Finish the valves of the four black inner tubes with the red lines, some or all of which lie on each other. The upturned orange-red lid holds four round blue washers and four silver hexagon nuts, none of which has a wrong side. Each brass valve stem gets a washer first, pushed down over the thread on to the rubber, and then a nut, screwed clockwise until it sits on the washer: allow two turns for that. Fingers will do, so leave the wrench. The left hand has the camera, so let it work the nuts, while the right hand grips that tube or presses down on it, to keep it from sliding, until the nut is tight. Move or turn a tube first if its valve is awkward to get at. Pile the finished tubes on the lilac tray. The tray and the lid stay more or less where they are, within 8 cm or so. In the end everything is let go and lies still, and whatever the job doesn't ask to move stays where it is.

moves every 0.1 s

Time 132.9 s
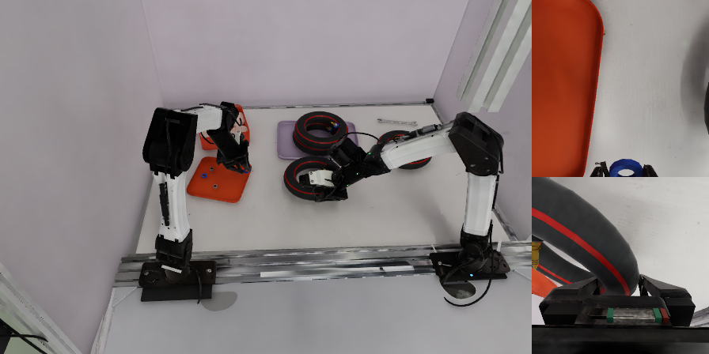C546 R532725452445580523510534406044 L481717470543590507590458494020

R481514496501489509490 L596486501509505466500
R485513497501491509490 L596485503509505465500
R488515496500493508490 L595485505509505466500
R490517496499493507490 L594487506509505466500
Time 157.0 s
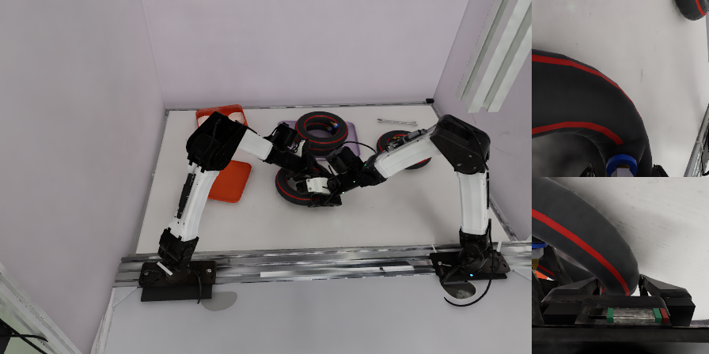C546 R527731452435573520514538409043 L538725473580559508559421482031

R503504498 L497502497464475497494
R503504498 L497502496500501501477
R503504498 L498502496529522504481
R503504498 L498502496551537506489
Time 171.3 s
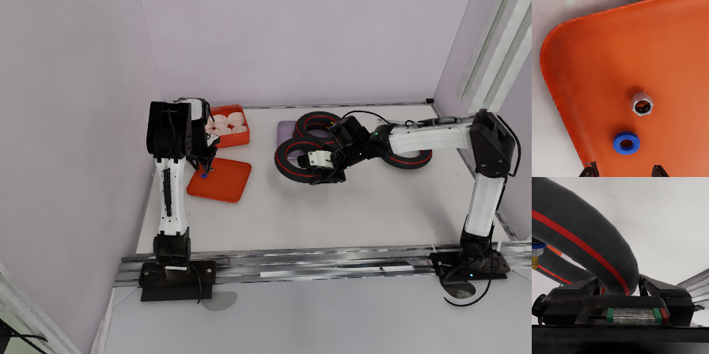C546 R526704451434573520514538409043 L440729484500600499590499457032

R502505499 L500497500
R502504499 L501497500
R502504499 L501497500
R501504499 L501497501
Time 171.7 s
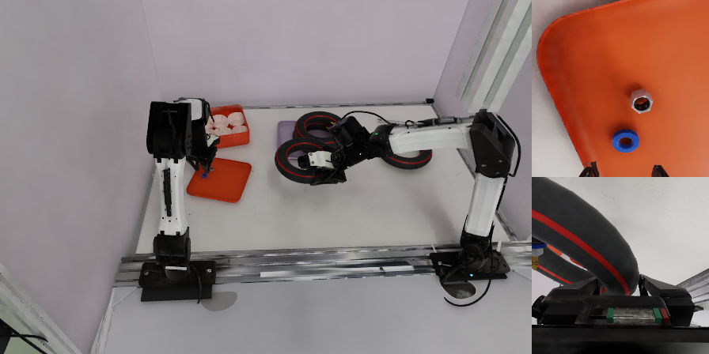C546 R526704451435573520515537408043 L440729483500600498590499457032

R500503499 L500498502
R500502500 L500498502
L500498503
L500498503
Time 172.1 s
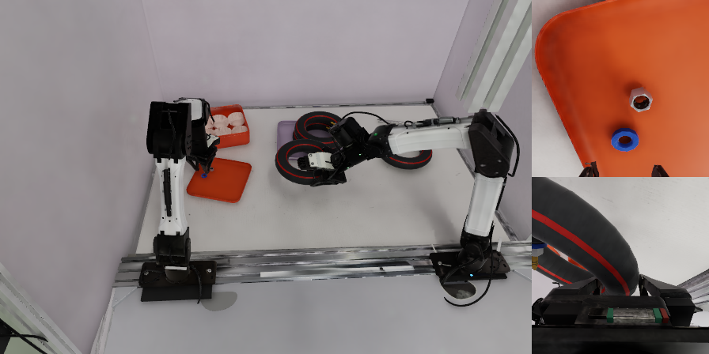C546 R526705451436574519515537408043 L440729483500600497590499457032

L500498503
L500498502
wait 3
R502497508
R504494516500501500490
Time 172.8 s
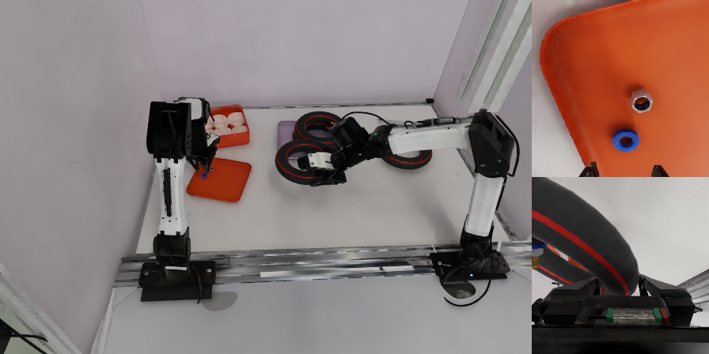C546 R526705451436574519515537408043 L440729483500600498590499457032

R510488536500502500490
R516481556500504501490
R519475572501504502490
R522474575502503502490
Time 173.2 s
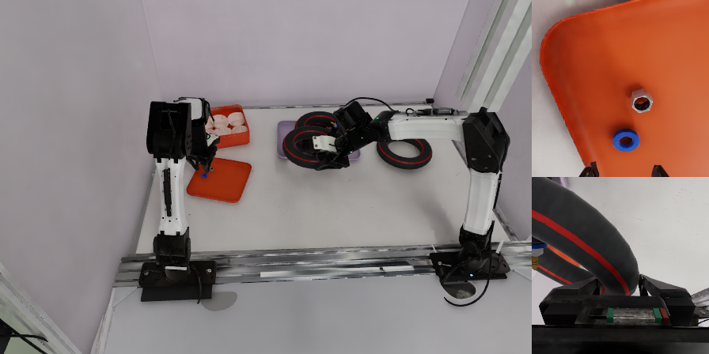C546 R532702469438574524507536407043 L440729483500600498590499457032

R522479572501501501490
R522484568500499500490
R522486567499499500490
R523486567499499500490
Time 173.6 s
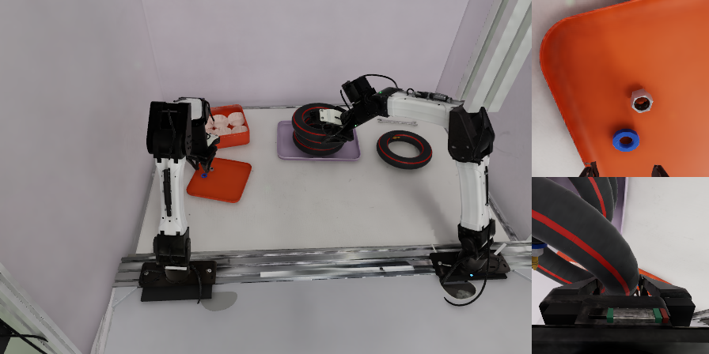C546 R539698492439574528502537407043 L440729483500600498590499457032

R519497553
R515509538499498500490
R508519514498496500490
R501521502498496500490
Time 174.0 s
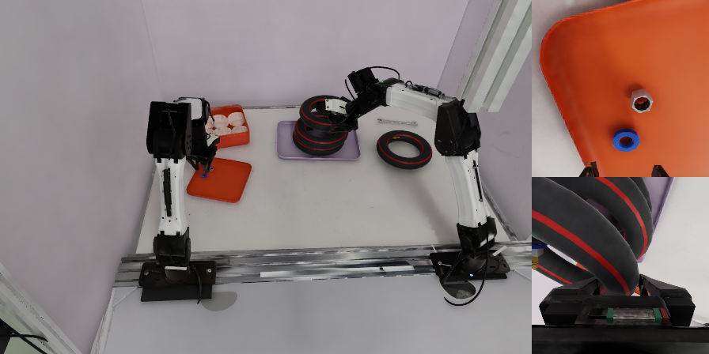C546 R546702509441575529500536407043 L440729483500600498590499457032

R497513497500496502490
R496508497501496502490
R495503498502497503490
R494496500503497503490
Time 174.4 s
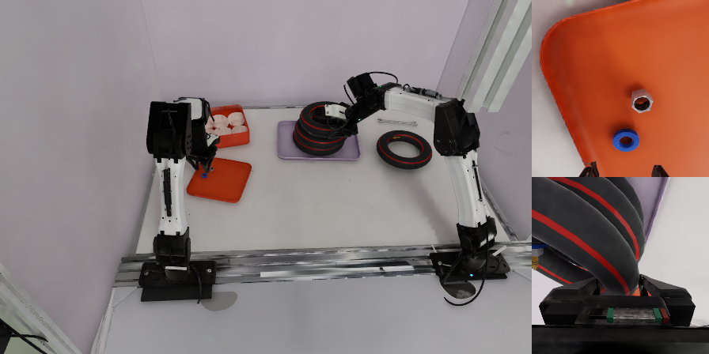C546 R546706508441576527501534406043 L440729483500600498590499457032

R494495501503497503490
R495494500502497503490
R495494500502497503490
R495494500502497503490
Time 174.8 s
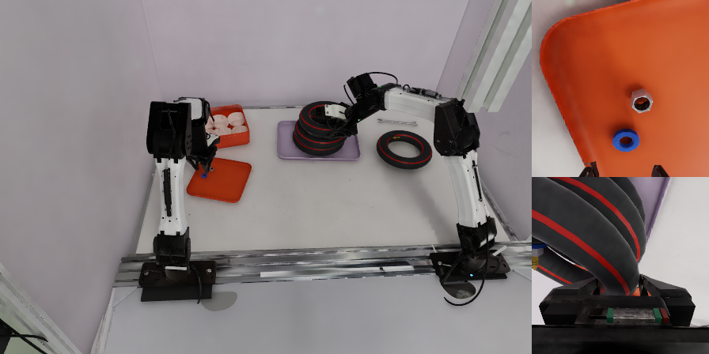C546 R546706508440576527501534406043 L440729483500600498590499457032

R495495500502497502490
R497496500
R498497500
R499497500
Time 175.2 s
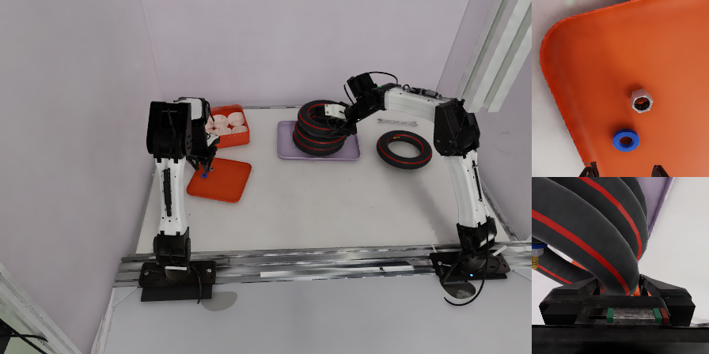C546 R545705508439574527503536407043 L440729483500600498590499457032

R500498501
hold
R500498501
hold
hold
hold
R500498501
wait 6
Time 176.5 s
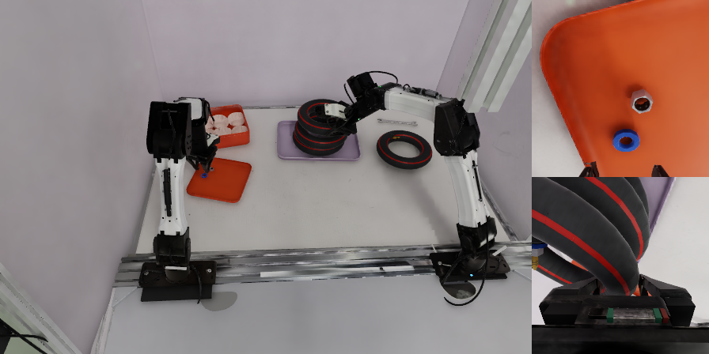C546 R545705508438574527503536407043 L440729484500600498590499457032

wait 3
R499504500
R498507501
R498512501
R497517501
R497519501
R498521500
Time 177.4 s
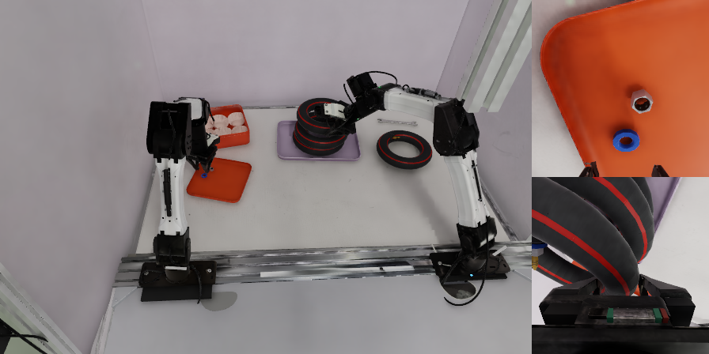C546 R544705509438573528502538407043 L440729484500600498590499457032

R499522498
R500522497
R500519496498501499522
R500517496498501499522
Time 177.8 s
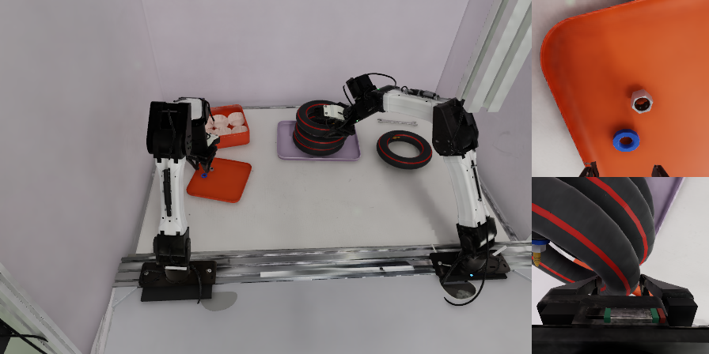C546 R544706510437572529502538408055 L440729484500600498590499457032

R501516496497501499518
R502516494496501498500
R502517493496501498500
R502516493496501498500
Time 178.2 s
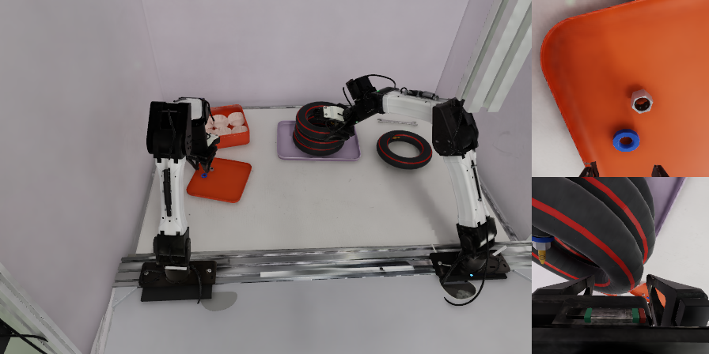C546 R544708509437573528502538408064 L440729484500600498590499457032

R502512495497501498500
R501500499
R501491501
R501477501
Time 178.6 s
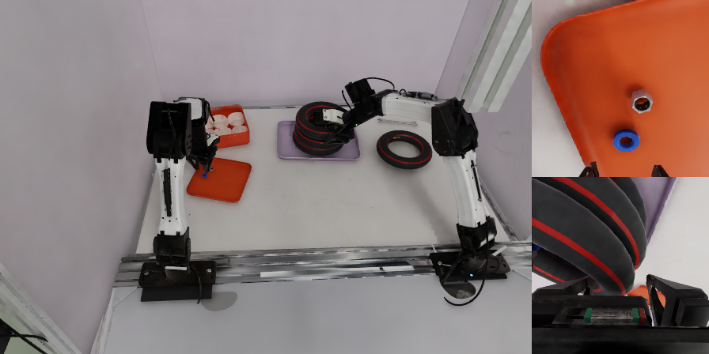C546 R544710508438574527502536407064 L440729484500600498590499457032

R501463501
R518456506498503500500
R537459509495507499500
R564475511490511498500
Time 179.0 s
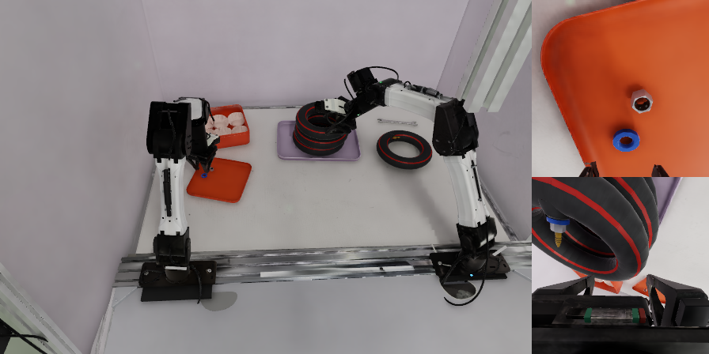C546 R547701510439574528500536407064 L440729484500600498590499457032

R583480515488514498500
R592479517488516499500
R589473514490515501500
R583469511491513502500
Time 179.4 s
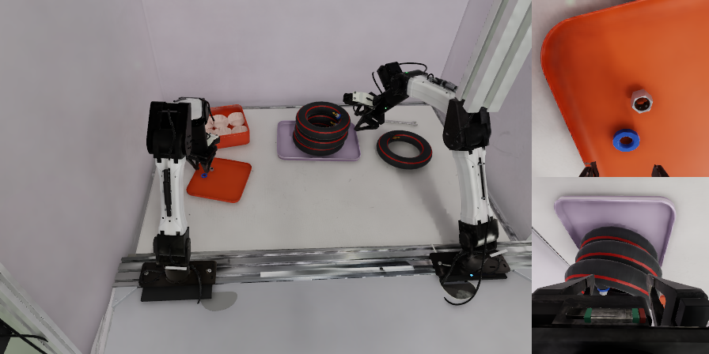C546 R575703519448580529482522404064 L440729484500600498590499457032

R579469509492512502500
R579478509491512502500
R579494509489512501500
R574522507486512501500
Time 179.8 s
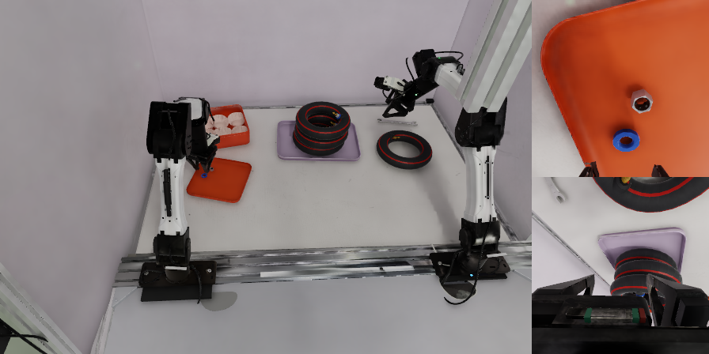C546 R597695525451580534467519408064 L440729484500600498590499457032

R568544505484512500500
R559554502484511501500
R552552502486510501500
R543544502489508501500
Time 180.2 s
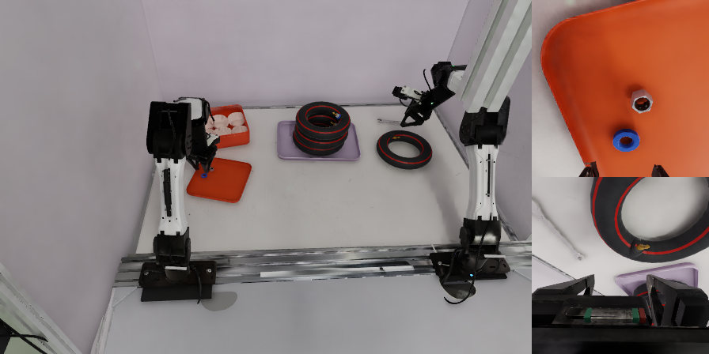C546 R618710529457585530453507412064 L440729484500600498590499457032

R537537502491507501500
R526523502494505501500
R519511502497503500500
R512500502
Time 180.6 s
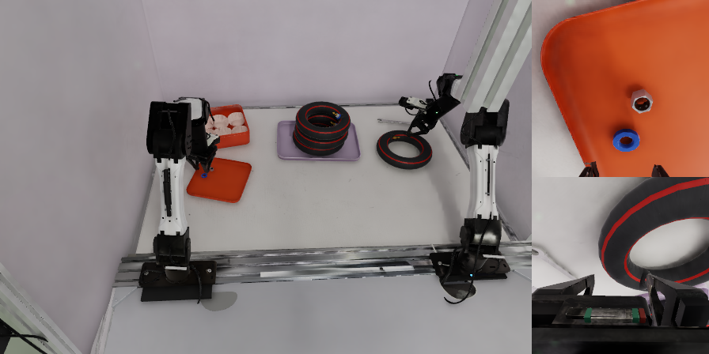C546 R627722529458587525447499415064 L440729484500600498590499457032

R508495501
R507495500
R507495500
R506496499
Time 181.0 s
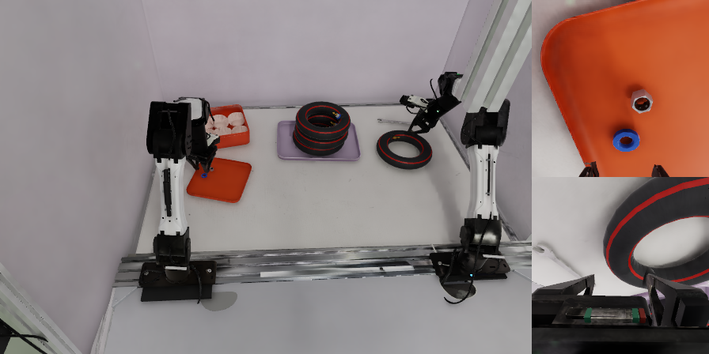C546 R628720530458587527447500415064 L440729484500600498590499457032

R504499497
R501502496
R499504496
R498503498
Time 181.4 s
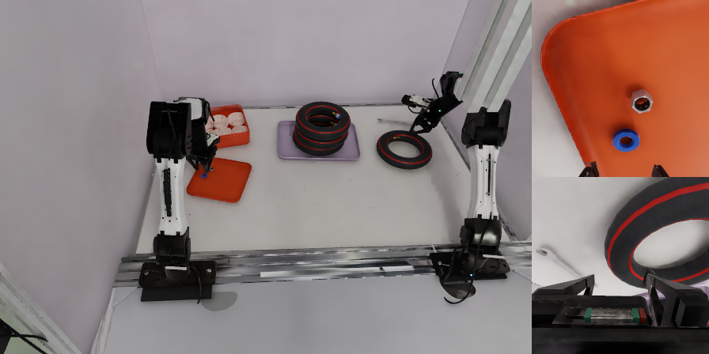C546 R629720529458587525446499416064 L440729484500600498590499457032

hold
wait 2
R499508500500501500500
R499516500
R499519500
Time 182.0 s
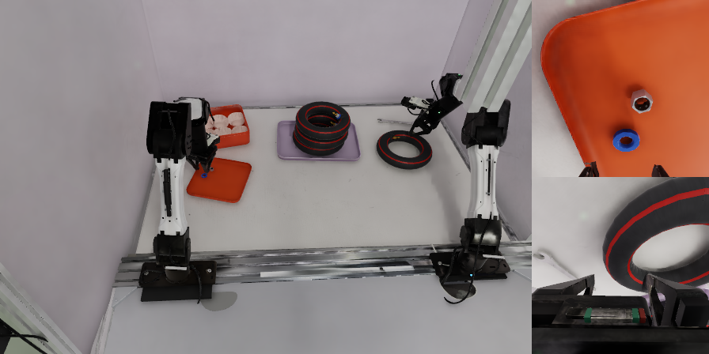C546 R629722529458587525446498416064 L440729484500600498590499457032

R500519501
R500515504
R500514504502502500500
R500511503
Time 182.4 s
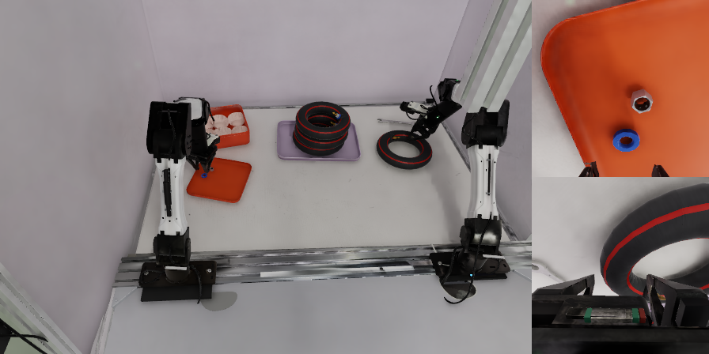C546 R629727528458588524446498416064 L440729484500600498590499457032

R500510502
R500509503
R499511502
R500511502
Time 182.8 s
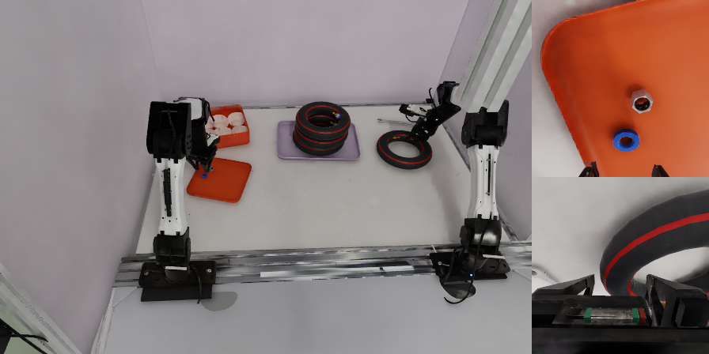C546 R629729528458587525446498416064 L440729484500600498590499457032

R499510502
R499507502
R499506502
R499506501
